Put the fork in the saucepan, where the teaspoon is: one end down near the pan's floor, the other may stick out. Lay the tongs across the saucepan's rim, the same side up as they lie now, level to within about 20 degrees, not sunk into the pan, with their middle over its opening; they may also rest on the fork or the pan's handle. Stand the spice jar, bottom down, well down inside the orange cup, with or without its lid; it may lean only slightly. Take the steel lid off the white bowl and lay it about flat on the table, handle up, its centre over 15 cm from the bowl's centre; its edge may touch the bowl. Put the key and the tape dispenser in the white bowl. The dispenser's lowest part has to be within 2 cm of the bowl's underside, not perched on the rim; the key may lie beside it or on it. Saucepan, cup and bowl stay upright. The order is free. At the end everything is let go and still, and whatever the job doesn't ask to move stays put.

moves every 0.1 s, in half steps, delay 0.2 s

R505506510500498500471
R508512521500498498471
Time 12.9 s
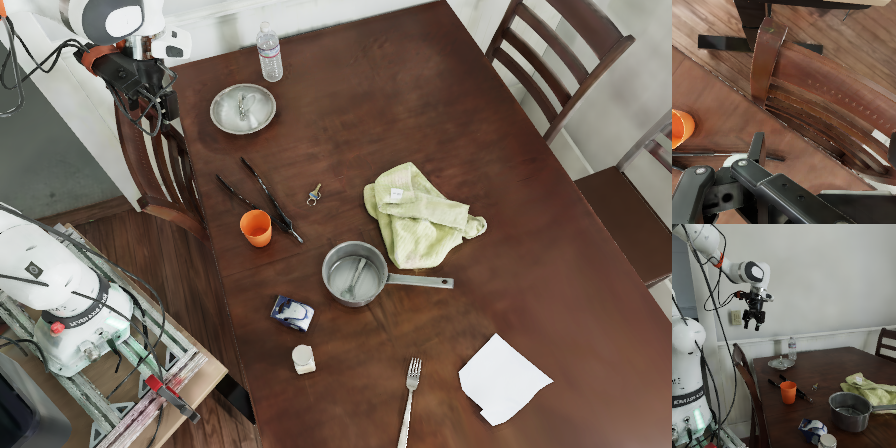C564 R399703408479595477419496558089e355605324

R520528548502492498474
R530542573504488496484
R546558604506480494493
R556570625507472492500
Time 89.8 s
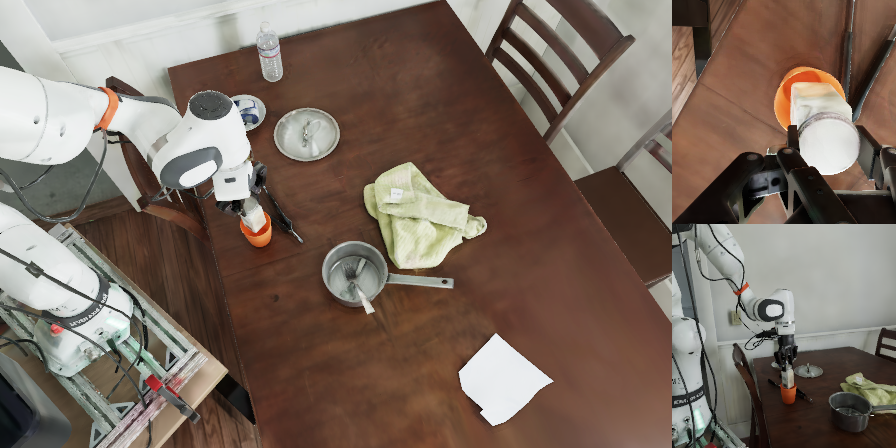C564 R447744380501600501560499580044e370606327

R504530498
R502524498
R502520498
R502520498
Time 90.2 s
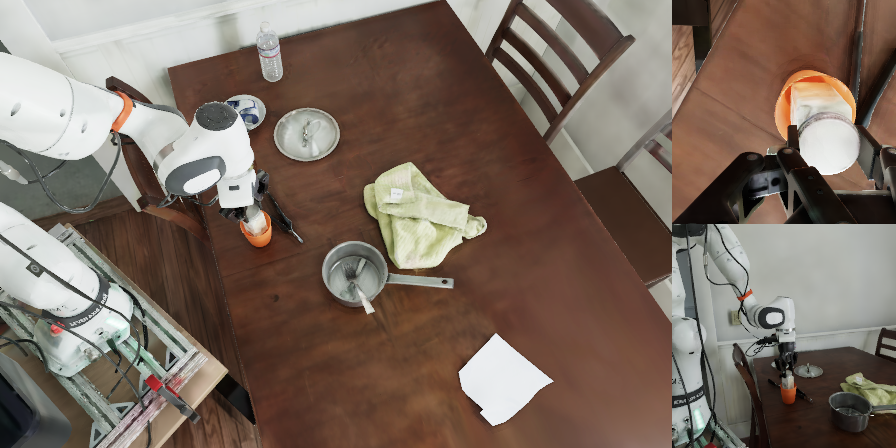C564 R448750380500600500560500580044e374606333

R502522498
R500524496
R500520496
R500514496
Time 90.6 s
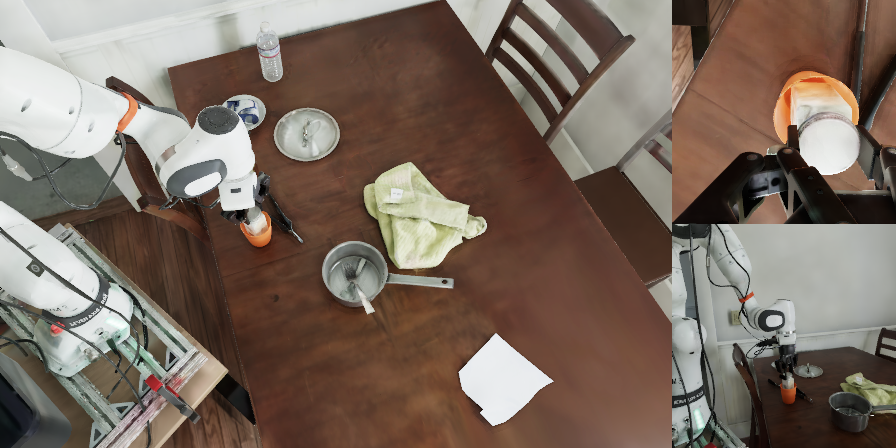C564 R448753380501600500560500580044e376607335

R500508498
R500504498
R500504498
R500504498
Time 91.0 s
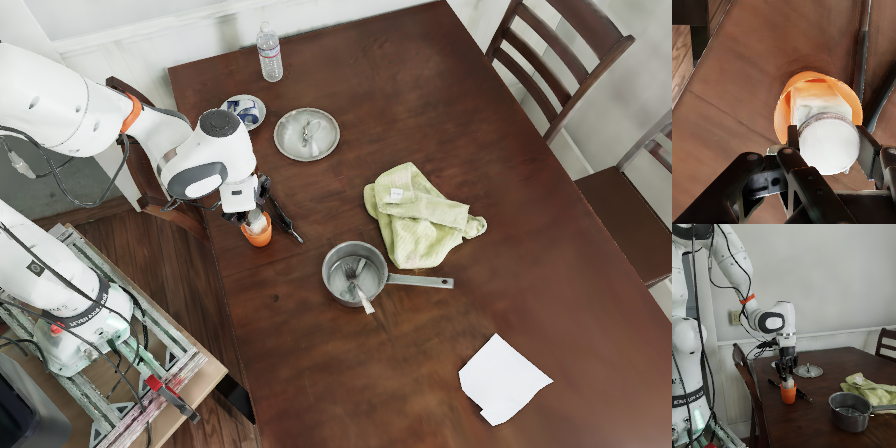C564 R448755380501600500560500580044e377607337

R500504498
hold
hold
hold
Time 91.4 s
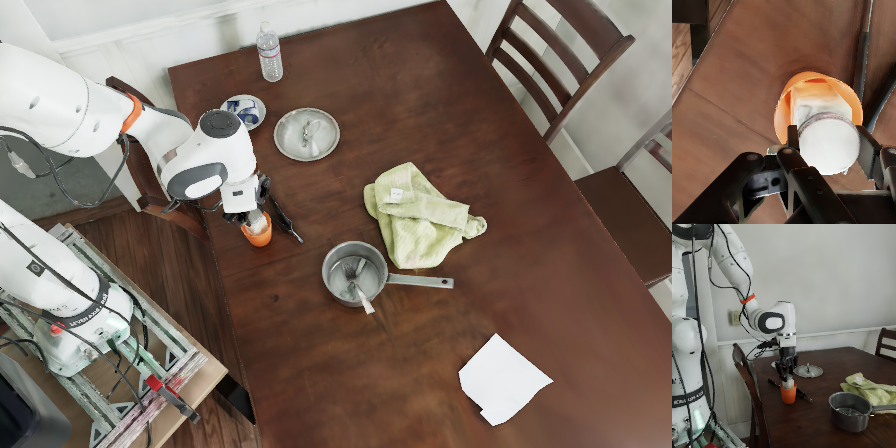C564 R448755380500600500558500581044e377607337

hold
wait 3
R498502498498500500526
R498502498498500500526
R498502498498500500526
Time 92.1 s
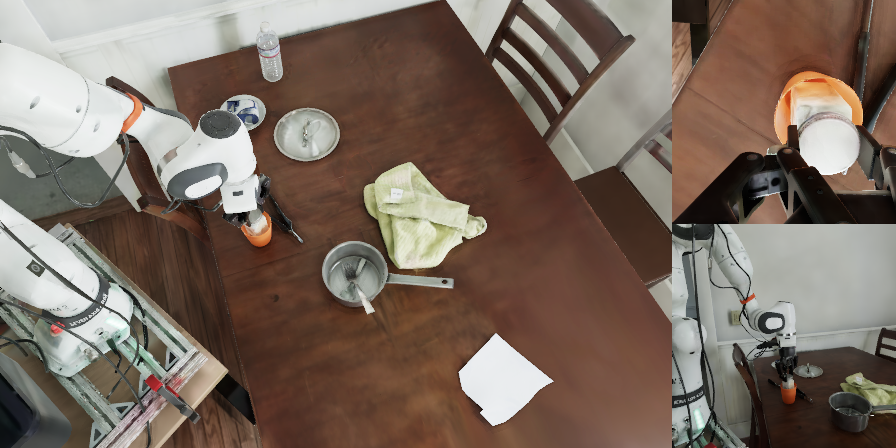C564 R448755380500600500558500582044e377607337

R500500500500500500520
R502494502500500498511
R502492504
R502490504
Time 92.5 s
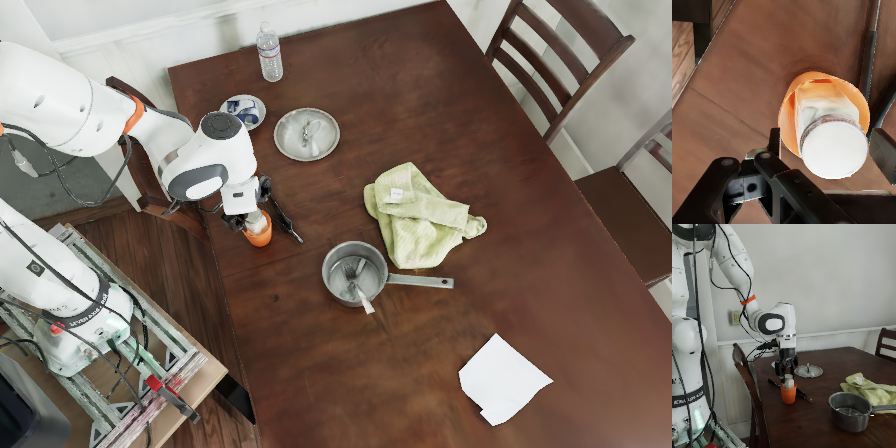C564 R448756379500600499558501582069e378607338

R500490504
R500492502
R500492502
R498494502
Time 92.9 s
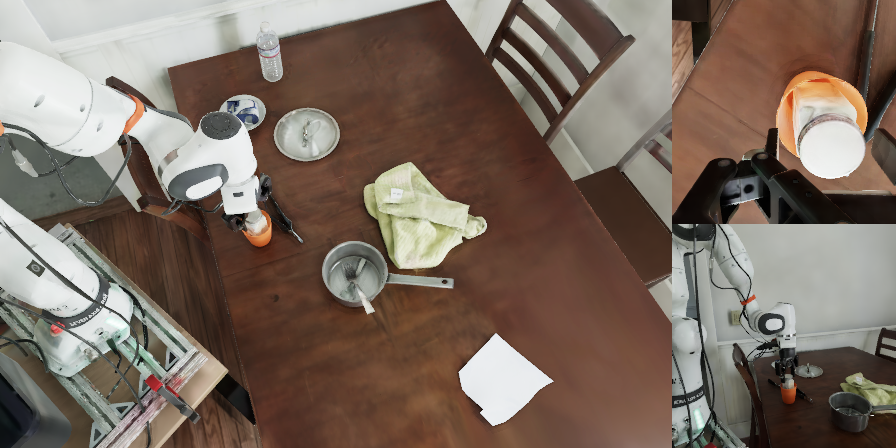C564 R448756379500600499558500582071e378607338

R498496500
R496498498
R496500498
R494500498
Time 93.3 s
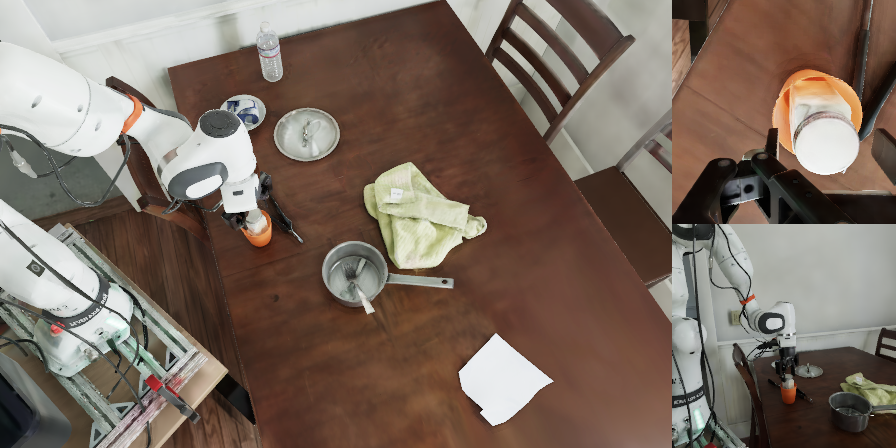C564 R448755380501600500558499582071e377607337

R494502498
R494502498
R494500498
R496500498
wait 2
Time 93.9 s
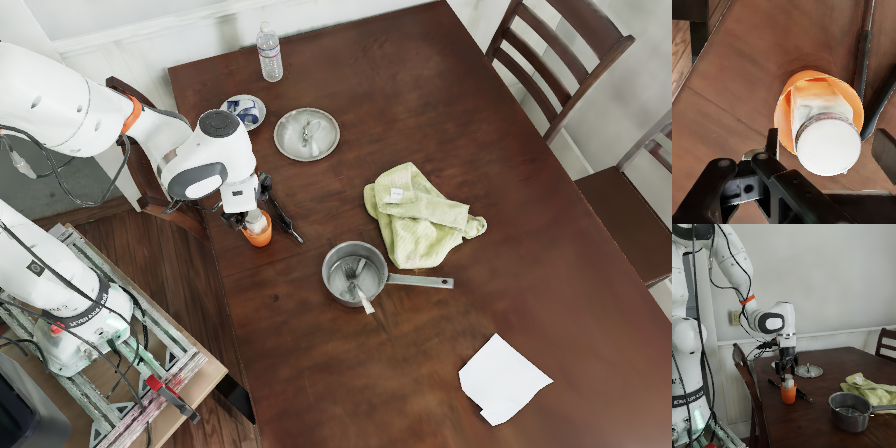C564 R448755379501600500558500581071e377607337

hold
R500472500500500500518
R500446500500500500518
R496428546502508500516
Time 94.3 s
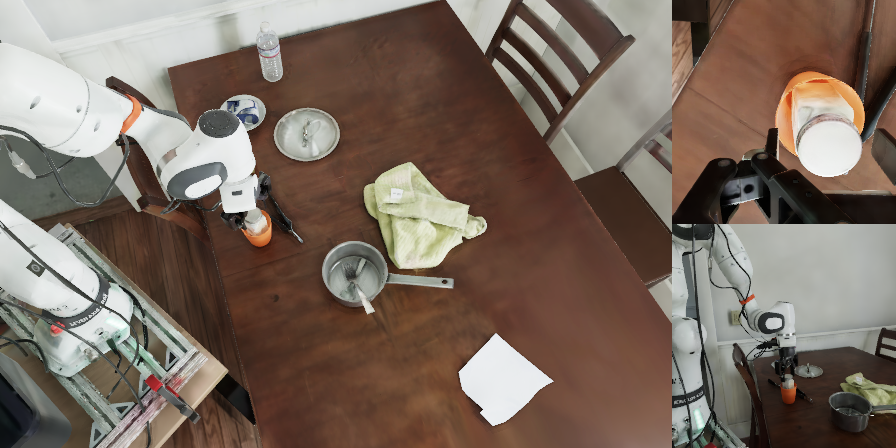C564 R448755379501600499558500582072e377607336

R493416592502516500507
R489446638502524500500
R485482663500532500500
R486550645500534502500
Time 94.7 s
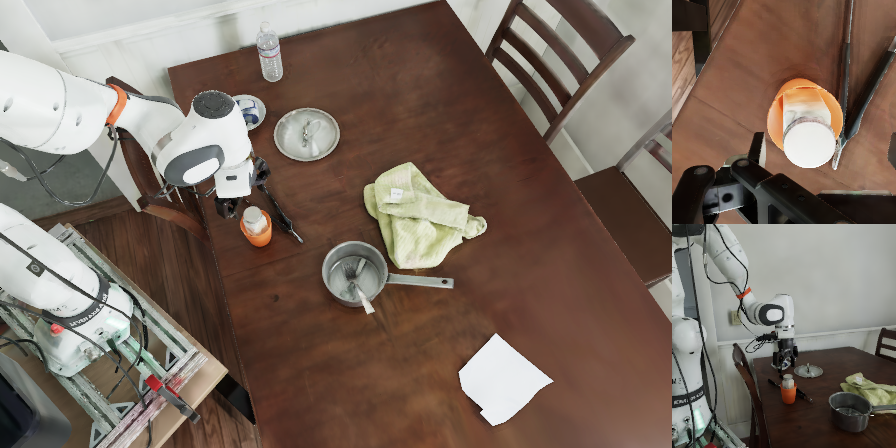C564 R446746386501600500562500579089e373606333

R491604620498534504500
R504632573498524504500
R519640542498518502500
R524614522498510500500
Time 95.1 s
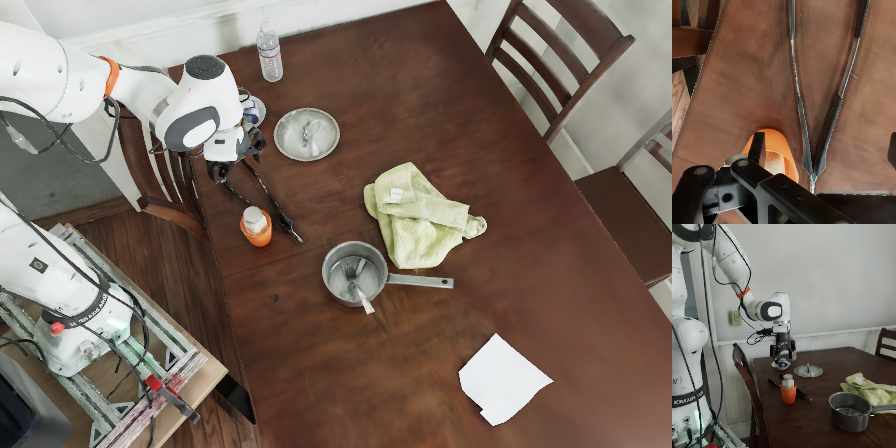C564 R441747405500600501573499569089e375607341

R525586518
R521552518
R519530520
R517518517
